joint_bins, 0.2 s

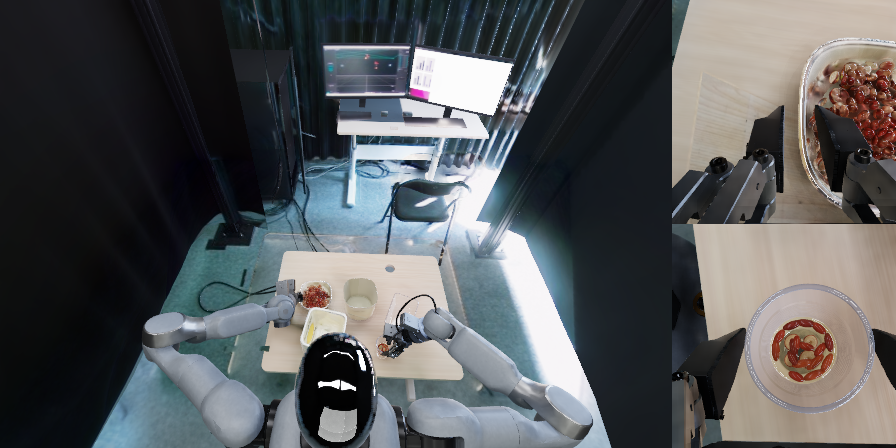R joints -25 14 -22 120 29 -36 -52, 340 -169 88, 9 49 -87, 99 -17 0, 76. L joints -20 -35 76 -113 -119 1 -55, 552 199 78, 66 -4 -75, 9 -99 14, 22. Camera -127 -5 1262, 68 3 -73, 5 -100 0

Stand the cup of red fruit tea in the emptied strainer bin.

128 128 128 128 127 128 127 183 124 164 124 110 151 153 143 56
